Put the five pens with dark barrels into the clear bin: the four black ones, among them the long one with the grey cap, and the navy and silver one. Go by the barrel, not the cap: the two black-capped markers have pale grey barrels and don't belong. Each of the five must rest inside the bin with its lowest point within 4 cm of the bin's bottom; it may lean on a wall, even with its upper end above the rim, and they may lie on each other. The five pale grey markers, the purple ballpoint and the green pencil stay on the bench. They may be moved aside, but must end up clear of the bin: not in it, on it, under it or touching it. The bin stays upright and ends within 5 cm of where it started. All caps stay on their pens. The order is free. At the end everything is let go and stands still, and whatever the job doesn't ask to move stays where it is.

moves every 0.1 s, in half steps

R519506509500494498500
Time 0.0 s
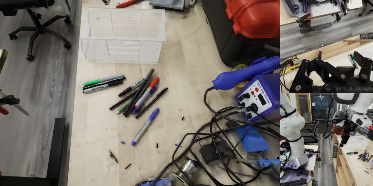C563 R422576274480595523520481596088e325469280

R539514520499488496500
R575526538497478493500
R603536552497468491500
R630544564495460491500
R647552569495456491500
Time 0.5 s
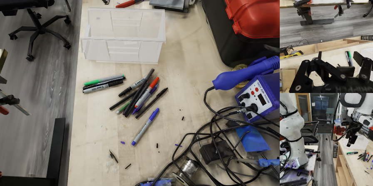C563 R433580281483597518506483598088e334468281

R657558572495454491460
R661560571496452489460
R661562569496452489460
R661564569498452490460
R661566569498452490460
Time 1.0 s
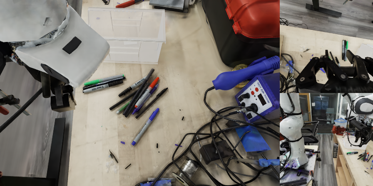C563 R463591296488599509472488595051e363473287

R661570569496452489469
R659574569496456489478
R658578567496458489488
R658582563493462491500
R659584561493464491500
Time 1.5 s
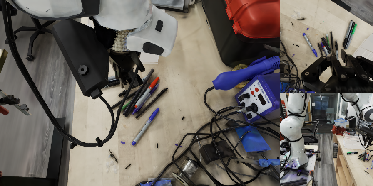C563 R489604310493600505448492585024e386486294

R657588560493464491500
R657592560493464491500
R644586552493468491500
R631580546493472493500
R600562533493478495500
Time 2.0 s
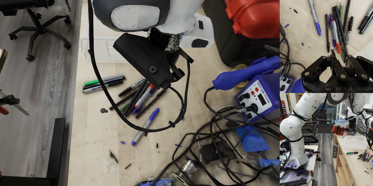C563 R513619321499600502433498574024e404506299

R575544524494482497500
R547524511496488499500
R526508502496492501500
R511498496495494503500
R503496494495496503500
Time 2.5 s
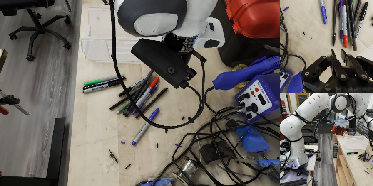C563 R521624324501600502429500571024e410516301

R499496494495496503500
R497498493495496503500
R497500493
R499502496
hold
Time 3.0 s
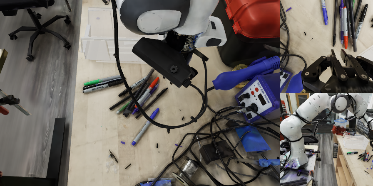C563 R521623324500600500428500569024e410516301

hold
hold
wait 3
R490514488500500500494
R481530479500500500494
R479530479
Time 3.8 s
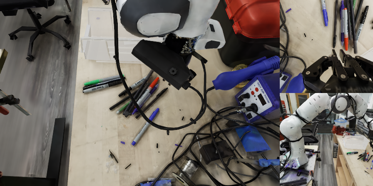C563 R520625323499600499428500569018e410517301

R479536479
R483536481
R486532484
R490530488
R493526491
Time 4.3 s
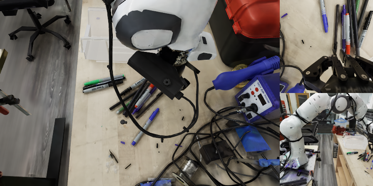C563 R517631320498600499428499569018e410517301

R497524493
R499518496
R501518496
R500518498
R500516498
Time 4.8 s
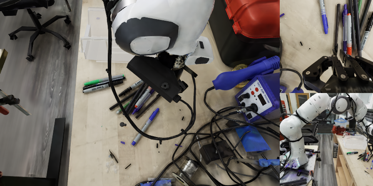C563 R517634320498600499428499569018e411518301

R500516498
R502516498
R502512498
R502508498
R502506498
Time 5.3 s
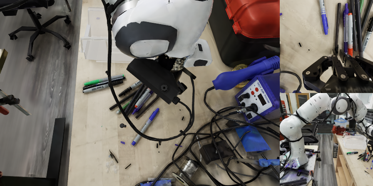C563 R516636319498600499428499569018e411519301

R502504498
R502504498
R502504498
hold
hold
R496498501
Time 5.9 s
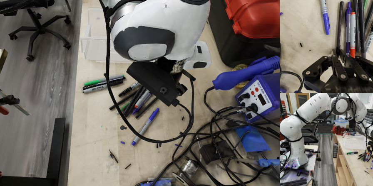C563 R517637319500600499428501569018e411519300

R495494503
R495492503
R495492503
R495492503
R496494501
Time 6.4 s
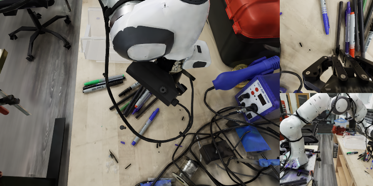C563 R517636319500600499428501569018e411518300

hold
hold
hold
hold
hold
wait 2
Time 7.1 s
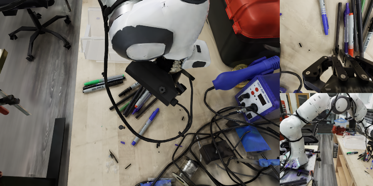C563 R516636319500600500428500569018e411518300

R502500500500500500482
R502500500500500500482
R502498500500500500485
R502498500500500500493
R502478500500500500493
R502458500500500500493
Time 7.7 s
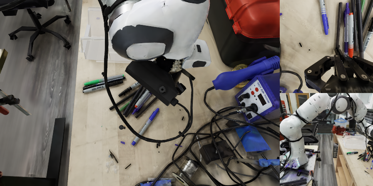C563 R517636319500600500428500569007e411518300

R495436507
R486422512
R472424522
R463430529
R464456521
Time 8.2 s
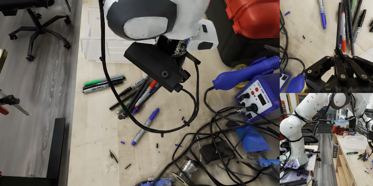C563 R517624322502600501427500568007e408511300

R472478512497502506493
R477494503495504505493
R484502498495504503493
R488504498495506503493
R490500498495506503493
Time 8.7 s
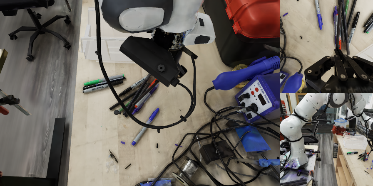C563 R514621324500600501427499568007e406508300

R492498499
R496496497
R499496496
R501498494
R503500494
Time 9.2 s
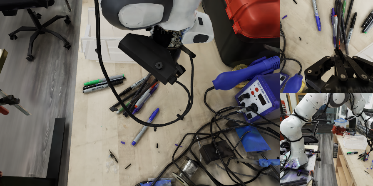C563 R513621324499600500428499570007e406508301

R503500496
hold
hold
hold
hold
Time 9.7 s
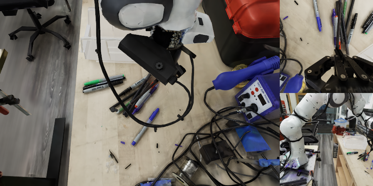C563 R513621324499600499428500570007e405508301

R501478504502506498493
R499456508502512498493
R496418516502522498493
R490386523502530498493
R481376546503540496493
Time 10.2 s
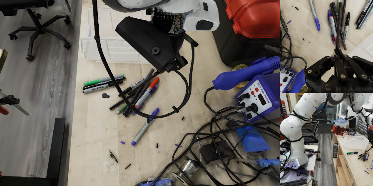C563 R513610325501600499437501578007e402504302

R474376565503548496493
R462412587505554497493
R454446602505558497493
R448480615505560497493
R443500623507560497493
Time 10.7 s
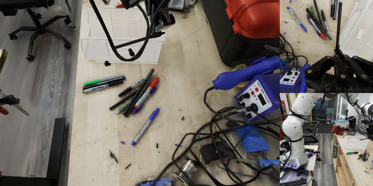C563 R507594343504600498468503595007e395496307

R445514621507560497493
R452518618507562495493
R467536594506550485493
R479554572508536477493
R490574539506520471493
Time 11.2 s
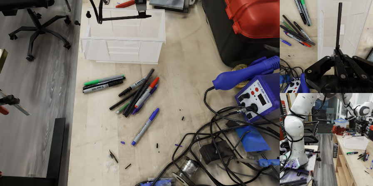C563 R499599364510599498499502600007e390496316

R494586513503510466493
R496588497501504464493
R495586495501502464493
R494574497503500470493
R496562499504500474493
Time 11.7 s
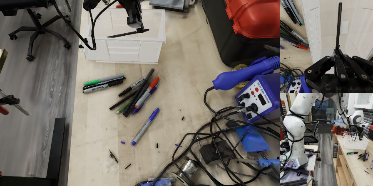C563 R498614364530595498503502600007e387496320

R502552500503498478493
R506546501503498480493
R508532503502498486493
R507522505502498490493
R507512507501498494493
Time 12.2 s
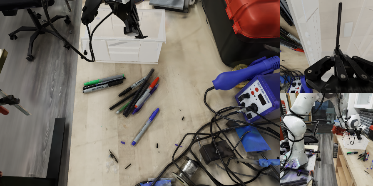C563 R498620364537593498503501600007e387497323

R509506505
R509506505
R509506505
R507508505
R503508505
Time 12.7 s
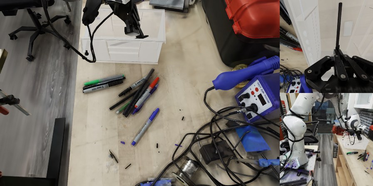C563 R499620364538592499502501600007e387498323

R502506502
hold
hold
hold
hold
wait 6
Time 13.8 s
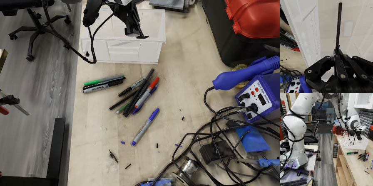C563 R499621364539592499502500600007e387498324

R502496500500500500518
R500496500500500500518
R500470500499498508517
R498446500500494514508
R494402499498488528500
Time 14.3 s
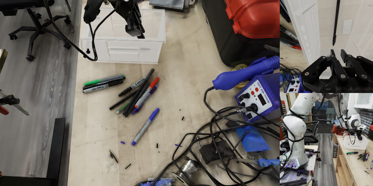C563 R500619365538592498502501600025e387498323

R490364497500482540500
R492334489500476551500
R493322481501472559500
R496366471501456547500
R503418466501440533500
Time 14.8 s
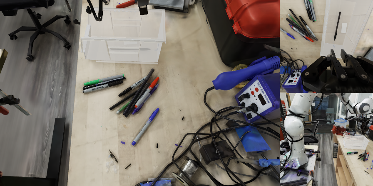C563 R500588359512599498485504599025e387491312

R509476457503430521500
R510508447502426516500
R511520441502424514500
R516522436502422514500
R516526438502422512500
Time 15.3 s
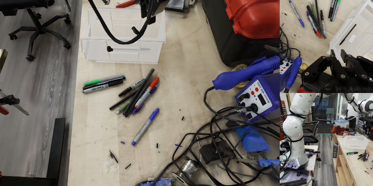C563 R503587348506600498448505585025e390492307

R517528442502422512500
R514544446502426510500
R516556448502430510500
R515600452503450509500
R517636458503470505500
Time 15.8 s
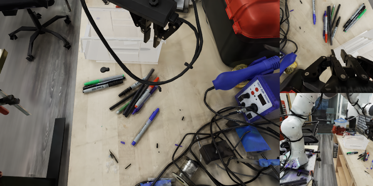C563 R505595334500600498417502556025e395494302

R516654472504482501500
R510658485504488501500
R507626495506492501500
R506590501506494499500
R505548505506494499500
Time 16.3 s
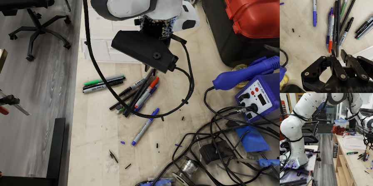C563 R507622329499600497415501552025e403504303

R505518505506494499500
R505502507506494499500
R505498507506496499500
R505500505506496499500
R503500505506496499500
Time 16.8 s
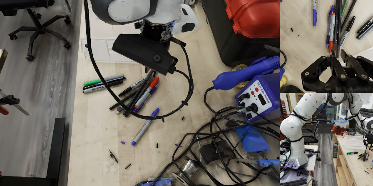C563 R507623330500600498414501551025e403505303

R504500503504496499500
hold
hold
R497502504
R495502503
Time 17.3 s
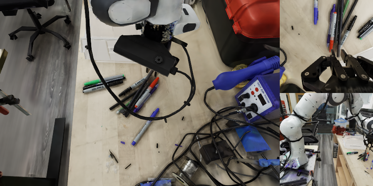C563 R508623330500600500413500550025e404505302

R496502501
hold
hold
hold
hold
hold
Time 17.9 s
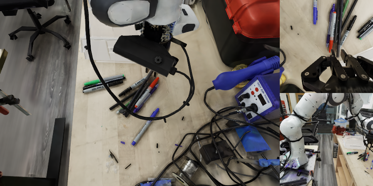C563 R508623330500600500413500550025e404505302

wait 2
R495514509500500500492
R489526517500500500492
R487532518500500502495
R489536519
R495536517
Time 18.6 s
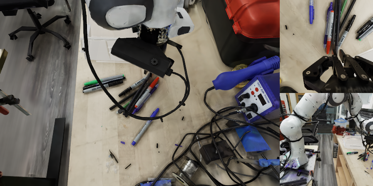C563 R505627332500600500413500549017e404506303

R500534514
R502528510
R503524509
R505524509
R505522509
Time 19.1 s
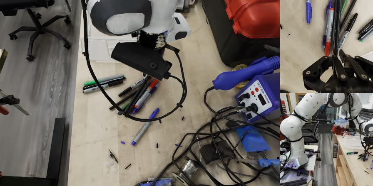C563 R505631332499600500413500548017e405508303

R505522509
R505522509
R505518509
R505514509
R507510509
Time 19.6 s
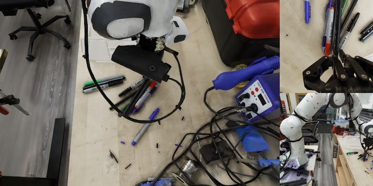C563 R505634332499600500413500549017e406509303

R507506509
R507506507
R507504505
R508502503
R506502501
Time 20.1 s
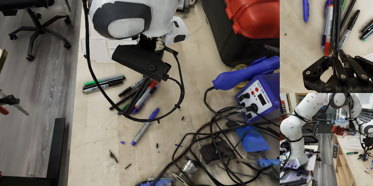C563 R505634333500600500413500550017e406510304

hold
hold
hold
hold
hold
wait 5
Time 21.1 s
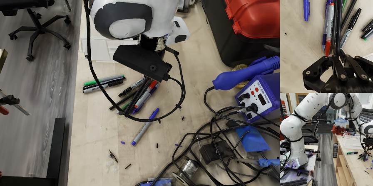C563 R506635333500600500413500550017e406510304

R498498498500500500483
R498498498500500500483
R498496498500500500486
R498494498500500500489
R498476498500500500489
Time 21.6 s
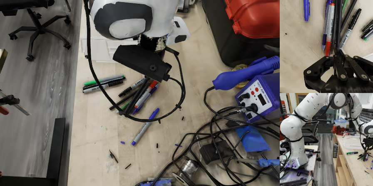C563 R506635333500600500413500550011e406510304

R498458500500500500489
R496436499
R494418499
R492414499
R490418498
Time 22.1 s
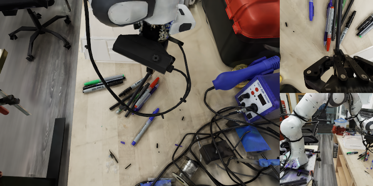C563 R507626333500600500413501550011e404507303

R488444498
R488468498
R486486498
R486496498
R488496498
R488496498
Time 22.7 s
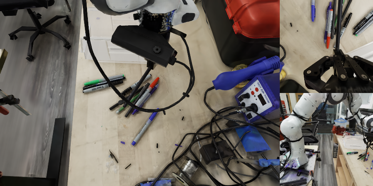C563 R507619333500600500413500550011e402504303

R488496498
R490494498
R492494499
R496494499
R498496500
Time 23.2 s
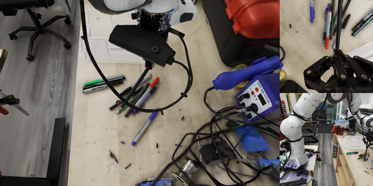C563 R506619333500600500413500550011e401502303

hold
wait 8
R502478502
R502456502
R502414502
R501378504
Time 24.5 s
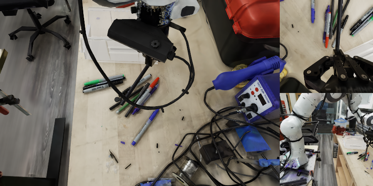C563 R506613333500600500413500550011e400500302

R497374518502510500490
R493386531502520500490
R489426543500538500490
R489460549498550500490
R489486557498558500490
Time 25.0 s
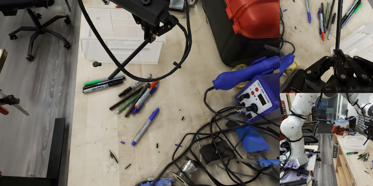C563 R504595339500600502424499565011e394494302

R491498559498562500490
R491500559498564498490
R495498558498564498490
R497498560496564497490
R499498561496564497490
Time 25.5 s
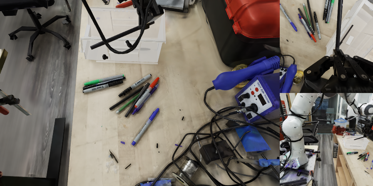C563 R500595350501600502452499588011e393494307

R501502559497564495490
R501506557499564496490
R505516549498562498490
R509522544499560496490
R514540541498544490490
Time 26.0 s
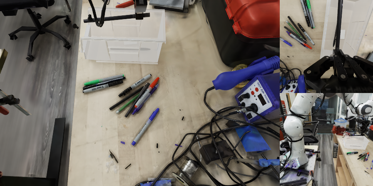C563 R497595360501600501492499600011e391494312

R516558539498530484490
R516578531497518479490
R513594518495510477490
R512598504495504477490
R512598498493502477490
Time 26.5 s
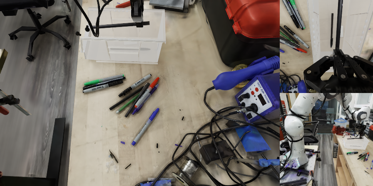C563 R498609365511599502502498600011e391497316

R511582496495500479490
R511568496495500481490
R510554498495500483490
R512544500494500485490
R512530500496500487490
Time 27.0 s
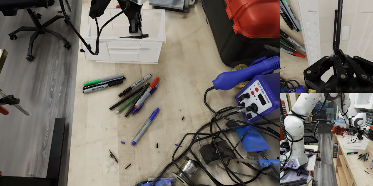C563 R498621364518598501503498600011e392500319

R512518502496500489490
R512508500495498491490
R512504502495498491490
R510502502495498493490
R510504502495498493490
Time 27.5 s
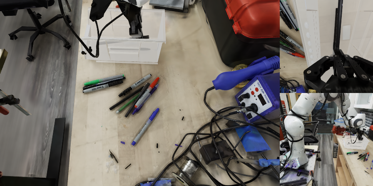C563 R498622364520598501503499600011e392500319

R508504501497500495490
R506506503
R504504501
R504502499
hold
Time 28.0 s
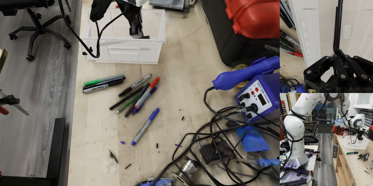C563 R499623364522598499503500600011e392501320

hold
hold
hold
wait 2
R502498502500500500514
R500496502500500500514
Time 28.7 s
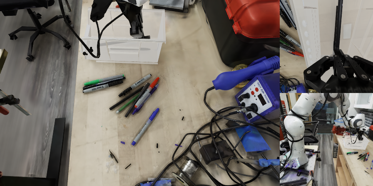C563 R499622364522597499503500600015e392501320

R500474502499498504514
R498452502499496508505
R494410499500490516500
R488376496498486524500
R480346483501482533500
